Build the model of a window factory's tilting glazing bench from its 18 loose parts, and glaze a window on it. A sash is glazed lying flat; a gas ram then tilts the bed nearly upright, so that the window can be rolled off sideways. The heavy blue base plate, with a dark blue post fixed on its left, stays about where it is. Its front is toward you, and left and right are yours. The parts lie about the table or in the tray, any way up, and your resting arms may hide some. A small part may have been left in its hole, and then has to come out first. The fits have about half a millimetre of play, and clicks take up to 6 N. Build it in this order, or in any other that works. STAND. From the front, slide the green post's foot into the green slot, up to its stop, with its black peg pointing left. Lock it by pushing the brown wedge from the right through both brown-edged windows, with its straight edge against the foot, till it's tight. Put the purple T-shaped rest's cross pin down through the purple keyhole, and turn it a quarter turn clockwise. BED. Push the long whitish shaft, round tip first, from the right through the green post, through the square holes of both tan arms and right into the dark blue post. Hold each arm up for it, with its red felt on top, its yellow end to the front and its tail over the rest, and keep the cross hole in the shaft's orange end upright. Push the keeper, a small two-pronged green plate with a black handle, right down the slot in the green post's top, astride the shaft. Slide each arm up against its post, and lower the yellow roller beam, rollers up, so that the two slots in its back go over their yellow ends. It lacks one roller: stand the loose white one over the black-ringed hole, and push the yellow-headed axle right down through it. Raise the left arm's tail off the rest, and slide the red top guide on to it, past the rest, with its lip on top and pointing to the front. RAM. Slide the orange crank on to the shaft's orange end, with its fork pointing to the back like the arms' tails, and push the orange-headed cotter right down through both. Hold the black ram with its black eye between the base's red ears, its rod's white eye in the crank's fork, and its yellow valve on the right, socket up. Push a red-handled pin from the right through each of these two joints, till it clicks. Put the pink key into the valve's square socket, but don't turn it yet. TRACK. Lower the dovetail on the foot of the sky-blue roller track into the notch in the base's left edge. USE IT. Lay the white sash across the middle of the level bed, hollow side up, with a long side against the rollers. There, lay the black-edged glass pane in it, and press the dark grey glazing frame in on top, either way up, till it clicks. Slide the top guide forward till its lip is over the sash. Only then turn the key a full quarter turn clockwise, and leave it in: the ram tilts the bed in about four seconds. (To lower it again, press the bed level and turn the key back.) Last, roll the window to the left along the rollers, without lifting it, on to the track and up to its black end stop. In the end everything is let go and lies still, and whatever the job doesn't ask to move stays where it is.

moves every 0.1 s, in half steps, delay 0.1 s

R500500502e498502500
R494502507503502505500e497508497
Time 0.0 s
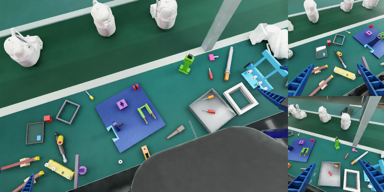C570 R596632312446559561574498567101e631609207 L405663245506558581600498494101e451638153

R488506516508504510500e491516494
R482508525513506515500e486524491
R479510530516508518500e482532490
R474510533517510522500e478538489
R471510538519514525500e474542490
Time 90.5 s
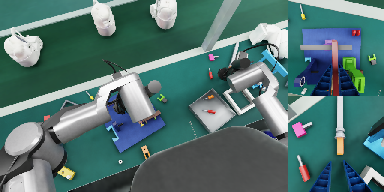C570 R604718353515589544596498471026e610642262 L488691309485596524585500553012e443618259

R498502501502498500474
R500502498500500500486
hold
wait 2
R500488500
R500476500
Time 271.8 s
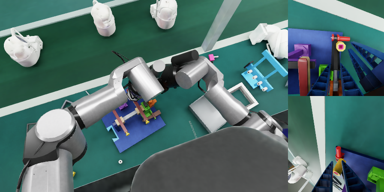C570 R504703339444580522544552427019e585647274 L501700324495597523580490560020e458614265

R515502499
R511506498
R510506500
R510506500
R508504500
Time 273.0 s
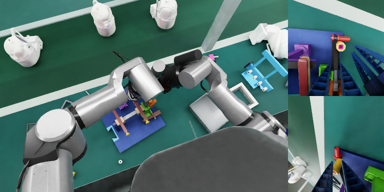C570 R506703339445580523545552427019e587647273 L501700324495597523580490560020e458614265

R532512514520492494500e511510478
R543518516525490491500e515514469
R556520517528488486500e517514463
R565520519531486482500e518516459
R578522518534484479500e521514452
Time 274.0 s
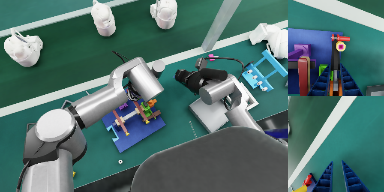C570 R542711348464577553581554477019e596652253 L501700324495597523580490560020e458614265

R619508499526484457500e521502443
R616502496524486456500e519500445
R609500492522486458500e516498448
R599496490517486461500e515496452
R587494487512488466500e511496460
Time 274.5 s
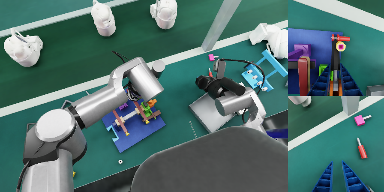C570 R571712348484573566598520501019e601652241 L501700324495597523580490560020e458614265

R572494490511492472500e510496467
R551494491507494479500e506496475
R528498492503496486500e504498484
R511498496e501500494
hold
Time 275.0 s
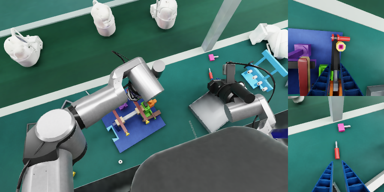C570 R586710346495571570600500508019e603651234 L501700324495597523580490560020e458614265

hold
hold
hold
R498508508500500500510
R498516516500500500510
R497520522500500500506
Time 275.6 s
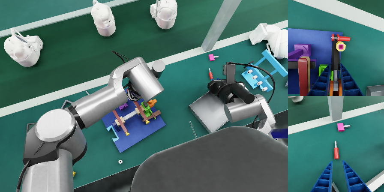C570 R586711347495571570600500507025e603652235 L501700324495597523580490560020e458614265

R497520524
R496512516
R497510514
R496512516
R497510512
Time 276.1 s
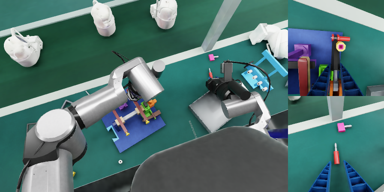C570 R585716351495571570600500507028e601652239 L501700324495597523580490560020e458614265

R497508512
R499510512
R497510514
R497508512
R497506512
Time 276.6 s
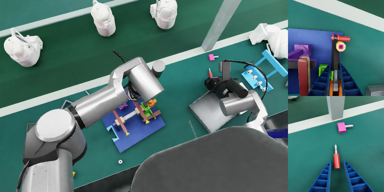C570 R585718354495571570600500507028e600653242 L501700324495597523580490560020e458614265

R498504508
R499500504
R500498502500500500471
R500498502500500500471
R500498502500500500484
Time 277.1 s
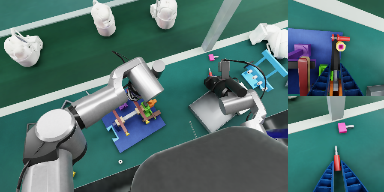C570 R585719355495571570600500507014e600653243 L501700324495597523580490560020e458614265

R500500502500500500488
R500500500500500500488
R500500500500500500488
R500488500
R500476500
R502470500
R504470499
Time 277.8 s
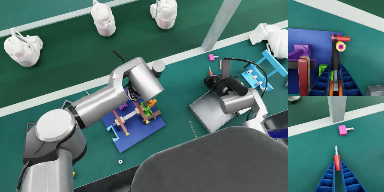C570 R585716355495571570600500508012e600653243 L501700324495597523580490560020e458614265

R502482499
R502494500
hold
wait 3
R503498503502500499490e502498500
R507490514508496494490e503498503
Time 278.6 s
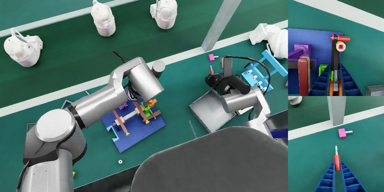C570 R585713355495571571600500507012e601652243 L501700324495597523580490560020e458614265

R512478529513492487490e507496506
R513466542521490480490e508496510
R508450555528486476490e509494514
R501440560533480471490e510494517
R489428563536474467490e512492519
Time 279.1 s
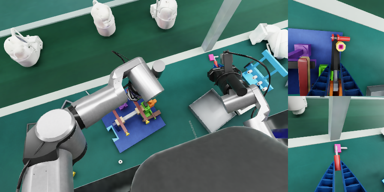C570 R588704365499557582597482514012e603651245 L501700324495597523580490560020e458614265

R472424559537470463490e512490521
R455420553540464462490e513490522
R433424542538456460490e513488522
R418436526536452459490e513488522
R405450511532448458490e513486524
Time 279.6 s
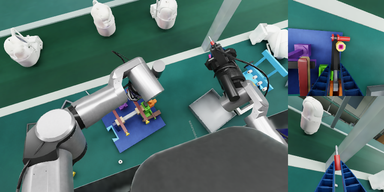C570 R577685378485528595577443530012e606648250 L501700324495597523580490560020e458614265

R397470493526444457490e513486522
R398488479523444456490e513486522
R404510463518444459490e510488519
R414528454513446460490e508490518
R430542449509450461490e509488516
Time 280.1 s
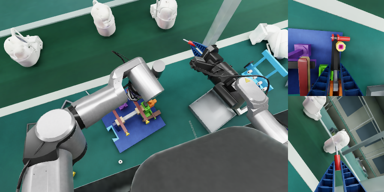C570 R553681373448522583531414542012e610645255 L501700324495597523580490560020e458614265

R445546446504456466490e509488516
R460548450501464469490e507490512
R475544457500470473490e506492510
R485534466498478481490e504494509
R492520480500486490490e503496505
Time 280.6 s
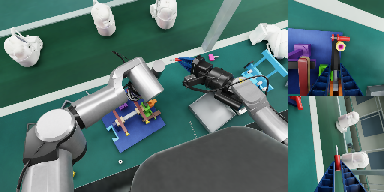C570 R542692361431537563491410543012e611643258 L501700324495597523580490560020e458614265

R496508491501494496490e501498504
hold
hold
hold
hold
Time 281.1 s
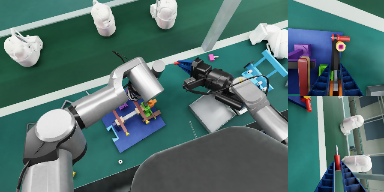C570 R541694359430539560487410542012e612642259 L501700324495597523580490560020e458614265

R479500483498492501490e501498504
R438502440491472504490e498498508
R396500390486450507490e498498510
R387494359484440509490e495498511
R407490360484444509490e498498510
R445490401488462506490e499498506
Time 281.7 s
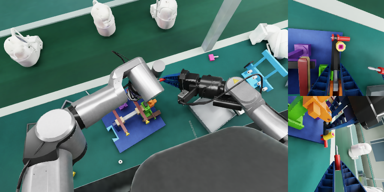C570 R522694336412539528476414545012e611642260 L501700324495597523580490560020e458614265

R479496458496484501490e500498502
R496498493
hold
hold
hold
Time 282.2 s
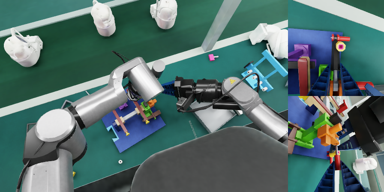C570 R517693327409539516472415545012e611641261 L501700324495597523580490560020e458614265

hold
R498500500
R494502499500498502490
R492502498
R493500496
R493500496
R493500494
R495500495
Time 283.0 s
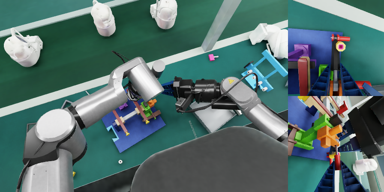C570 R516693327409538515472415545012e610642261 L501700324495597523580490560020e458614265

R495500497
R495502497
R493502494
R495500497 Le503488505
Le503488505
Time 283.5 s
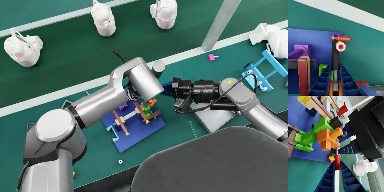C570 R514693326409538515472415545012e610642261 L501700324495597523580490560020e458613265

hold
hold
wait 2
R497502497
R493502494
R493500494
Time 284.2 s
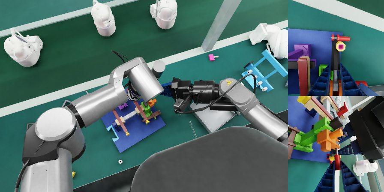C570 R514693326409538515472415545012e610642261 L501700324495597523580490560020e458612266

R491500494
R491500494
R489500493
R493500494
R493500494
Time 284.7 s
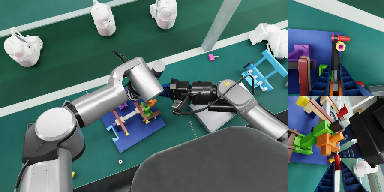C570 R512693324409538515472415545012e610642261 L501700324495597523580490560020e458612266

R493500496
R495500497
R495500497
R493500496
R493500494
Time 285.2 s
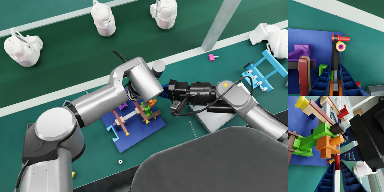C570 R511693324409538515472415545012e610643261 L501700324495597523580490560020e458612266

R495500497
R493500496
R491500494
R490500491
R490498491
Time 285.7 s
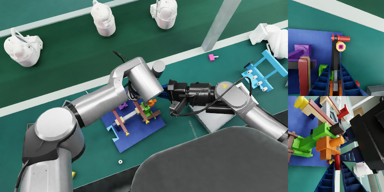C570 R510693324409539516472415545012e610643260 L501700324495597523580490560020e458612266

R492498492
R494498492
R494498492
R494498492
R494498492
R494498492
R494498492
R494498492
R494498492
R494498492
R494498492
R494498492
R494498492
R497500495500498502514 L500500500500500500514
R500500500500500500507 L500500500500500500507
R500500500500500500505 L500500500500500500505
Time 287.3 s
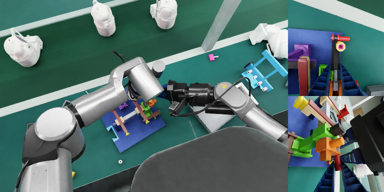C570 R510693323409538516472415545017e610643260 L501700324495597523580490560025e458612266

L496502499
R504498501 L497494497
R508496500 L497486497
R511494498 L497482497
R511496498 L499482498
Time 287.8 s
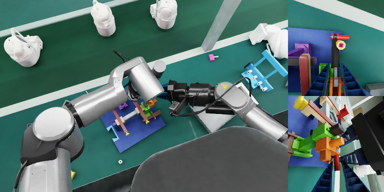C570 R511693323409538516472415545019e610643260 L501698324496597523580490559027e457611266

R509498498 L499486498
R509498498 L499486498
R507498497 L496490499
R507496497 L496494501
R507494497 L496498501
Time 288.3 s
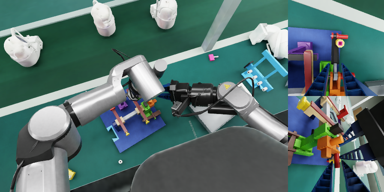C570 R512692323409538516472415545019e611642259 L502695323496597523580490559027e456610266

R507492497
R507494497
R506494499
R506494499 Le501488504
R504496499 Le501488504
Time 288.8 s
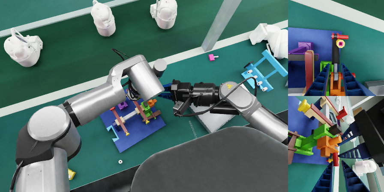C570 R514691323409538516472415545019e613641259 L502695323496597523580490560027e456609266

R505496497
R505494497
R504494499
R504494499
R504494499
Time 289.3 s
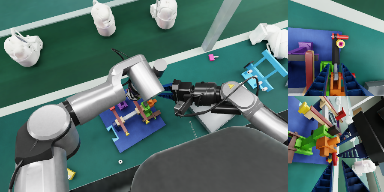C570 R514689323409538516472415545019e614640259 L501695323495597523580490560027e456608266

R504494499
R504494499
R504494501
R504496501
hold
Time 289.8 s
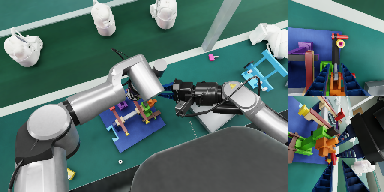C570 R515688322409538516472415545019e615640259 L501695323495597523580490560027e456608267

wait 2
L500482500e496492501
L500448500e489476504
L504436501e487470503
L503462503e493482503
L502490499
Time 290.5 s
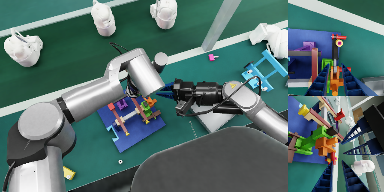C570 R515688322409538516472415545019e615639259 L501687323495597523579490560027e454604267

hold
hold
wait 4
L500498492497498495500e490504498
L495494470489492485500e464516488
L482484445481486475500e433530472
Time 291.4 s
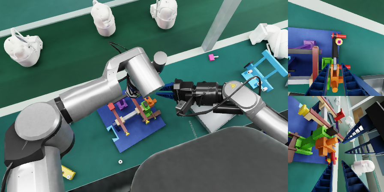C570 R515688322409538516472415545019e615639259 L501686322498598521579489561027e451605266

L463470430479482468500e406540452
L441456425481478465500e391544432
L419446424484476470500e388542415
L404446427491478477500e398536407
L402450434495482485500e414524408
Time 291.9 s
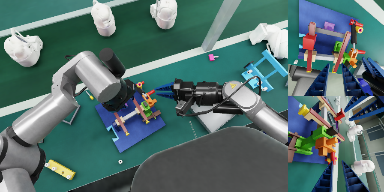C570 R515688322409538516472415545019e615639259 L487675304520598507563481575027e429613252

L415462443497486493500e436514422
L445478463500492498500e462508450
L479492485e485504478
L497500495
hold
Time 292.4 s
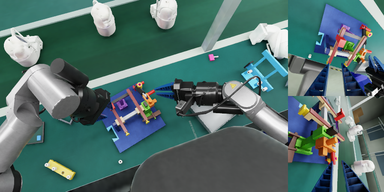C570 R515688322409538516472415545019e615639259 L473669294524597508556480580027e417616238

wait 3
L496504499e499504496
L482518496500496498500e494514482
L462536487500492498500e489526460
L442554476500490500500e483536439
L424568464500488502500e483540422
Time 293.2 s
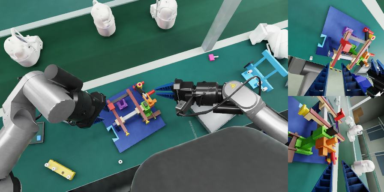C570 R515688322409538516472415545019e615639259 L468674292525596509553479582027e415620232

L411580449499486504500e483542406
L399586430496486507500e485538394
L391586411493486511500e491528387
L388582398492486515500e496518386
L390574388492490517500e499508387
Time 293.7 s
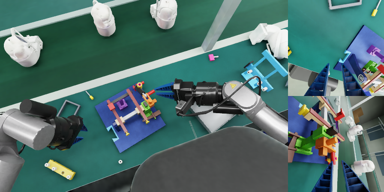C570 R515688322409538516472415545019e615639259 L443694276517598509545484588027e412628208

L398564384490492518500e503498396
L409550389490494518500e505490409
L426536401490498516500e507488426
L444524421491498512500e506488446
L468514452494498507500e503492468
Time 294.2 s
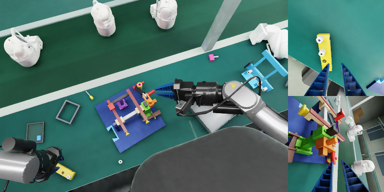C570 R515688322409538516472415545019e615639259 L420707250502600502543498590027e413628186

L486504482e501496488
L497500497
hold
hold
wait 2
L500512502500502500519
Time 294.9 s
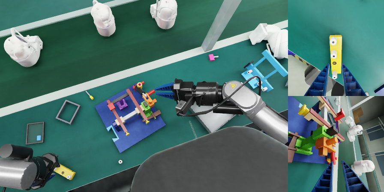C570 R515688322409538516472415545019e615639259 L418708246500600500542500591027e413627182

L500524502500502500519
L502532499498500500512
L502530499
L504518501
L502518500
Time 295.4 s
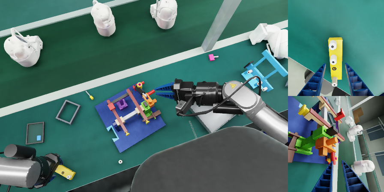C570 R515688322409538516472415545019e615639259 L417713246499600500543501590045e415629183

L502520500
L502518499
L502516500
L502518500
L502518499
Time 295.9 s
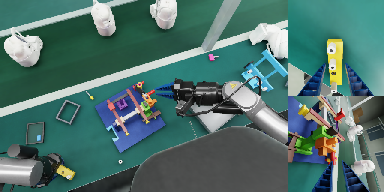C570 R515688322409538516472415545019e615639259 L417717246499600500543500590045e416631183

L502516499
L502514499
L502508500
hold
L502502500500500500460
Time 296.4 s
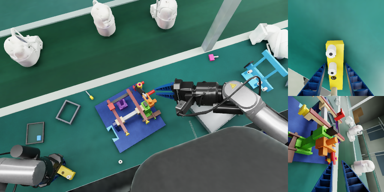C570 R515688322409538516472415545019e615639259 L417719246499600500543501590045e416632184

L502502499500500500460
L502502499500500500467
L502502499500500500471
L502502499500500500471
L502502499500500500471
L502490499
L502478499
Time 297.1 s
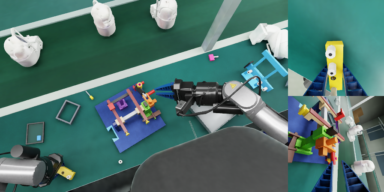C570 R515688322409538516472415545019e615639259 L417719246499600500543500590030e416632184

L498480500
L496478501
L496472499
L495478503
L495492503
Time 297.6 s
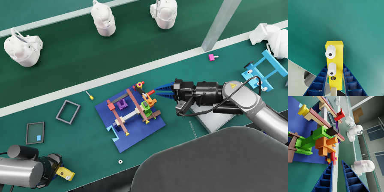C570 R515688322409538516472415545019e615639259 L418714246499600500543500590030e415630183

L496496501
L496496501
L498498501
L496498501
L498498501
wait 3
L501498502e500500502
L510494510500496498490e499500506
L522490521503492497490e497502514
L536488531504490493490e495502519
